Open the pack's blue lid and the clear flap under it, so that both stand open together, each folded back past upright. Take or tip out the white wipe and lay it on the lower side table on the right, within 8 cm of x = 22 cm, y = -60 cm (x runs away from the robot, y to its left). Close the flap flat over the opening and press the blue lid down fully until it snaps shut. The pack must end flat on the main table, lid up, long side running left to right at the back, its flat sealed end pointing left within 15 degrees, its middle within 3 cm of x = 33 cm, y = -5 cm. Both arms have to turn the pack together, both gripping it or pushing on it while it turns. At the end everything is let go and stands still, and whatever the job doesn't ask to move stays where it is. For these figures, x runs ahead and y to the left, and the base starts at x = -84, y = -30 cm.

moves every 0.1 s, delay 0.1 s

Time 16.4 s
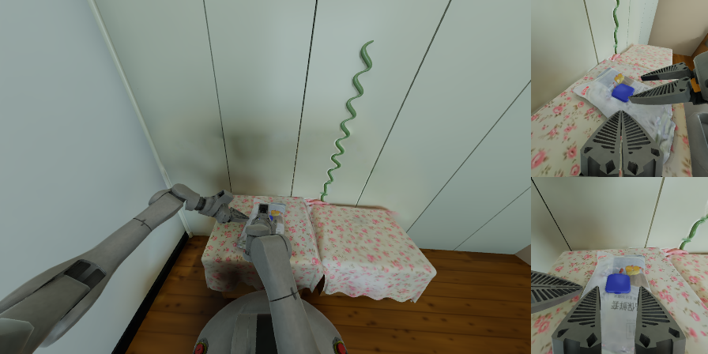C533 R502649379509566575599500487084e519595235 L481650381569567526536500407000e399577278 E500533

R499512520501503500495 L514510509
R502510514 L506513506e504498508
R502512505 L502514503e502498506
R502512502e514510507 L500510504
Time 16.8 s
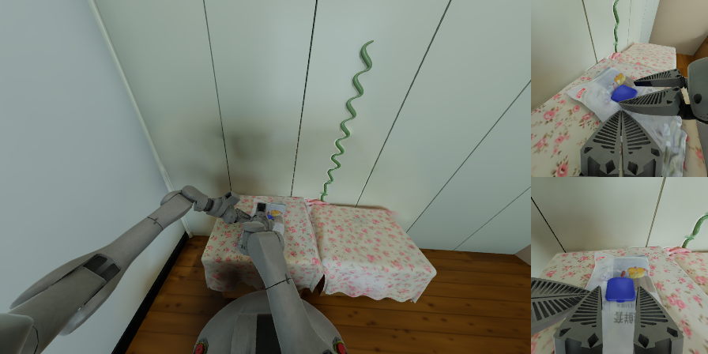C533 R502653384511565575599500485079e520596242 L485655384569567527536500407000e402578281 E500533

R502509500e513509506 L501506502
R506503502 L501503500
R503501501500500499495 L500503499
R502501500500500499495 L500503499
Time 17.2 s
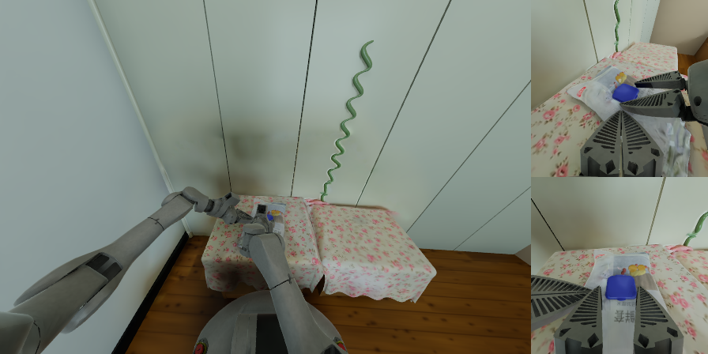C533 R502655384511565575599501485076e523598243 L486656384569567527536500407000e403578282 E500533

R501501500500500500489 L500503499
R501501500499500500489 L500503499
R500501500499500500489 L500503499
R499501500500500500489 L500502499
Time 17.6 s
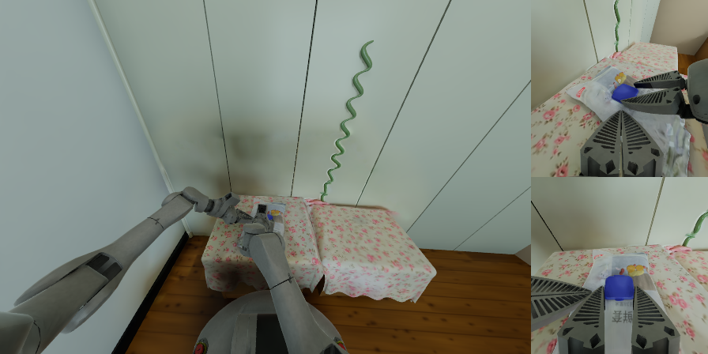C533 R502655385512565575599500484065e523598243 L486656384569567527536500407000e403578282 E500533

R499501499500500500495 L500502499
R499501499500500500495 L500502499
R500498499500500500495 L500502499
R500494499500500500505 L500502499
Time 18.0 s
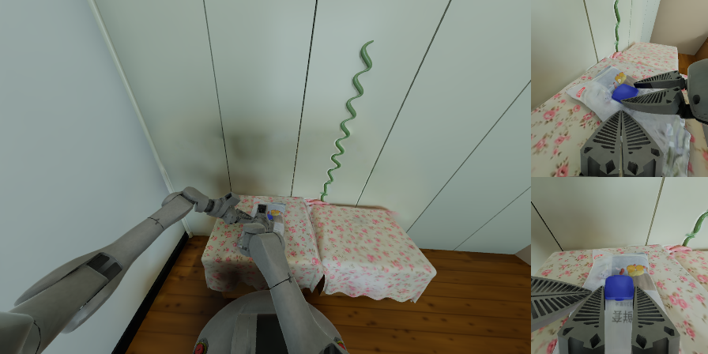C533 R502655385512565575599500484065e523598243 L486656384569567527536500407000e403578282 E500533

R499491499 L500502499
R499490500e505503504 L499503499
R499494500500499500516e506504504 L499503499
R499498501500499500516 L499502500
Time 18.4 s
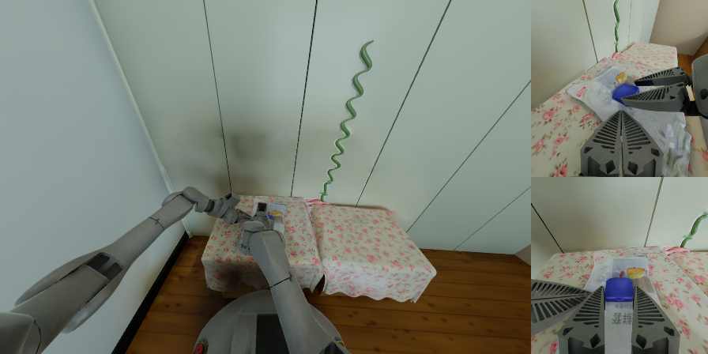C533 R502652384512565575599500484069e523598243 L486656384569567527536500407000e403578282 E500533

R499499500500500500511 L499502500
L499503500
L499503500
L498502500
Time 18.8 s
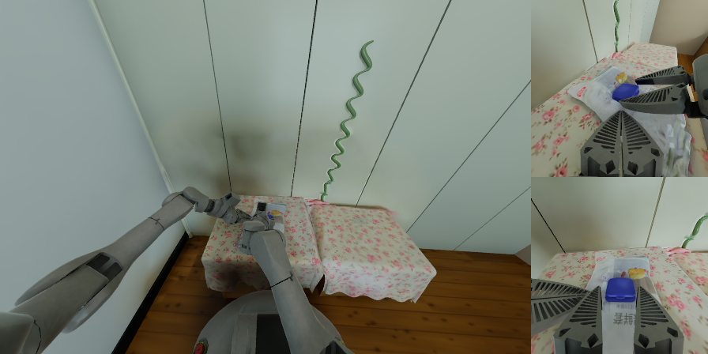C533 R502652384512565575599500484080e524599243 L486656384569567527536500407000e403578282 E500533

L498502499
R500496494 L498502499
R498492487 L498502500
R498490480500496496500 L498503500
R498490478500493493500 L498503500
R502495486501487486495 L499502500
